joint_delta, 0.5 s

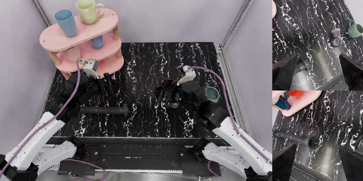R joints 42 49 54 -28 10 36, 226 -111 272, 79 47 -39, 27 -84 -47, 87. L joints -33 51 55 -24 1 -26, 252 121 288, 78 -53 -34, -38 -83 42, 87. Camera -167 -16 953, 50 3 -87, 2 -100 -3

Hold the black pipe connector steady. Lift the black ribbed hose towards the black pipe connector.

R482532292729708462500 L532567525274363146500
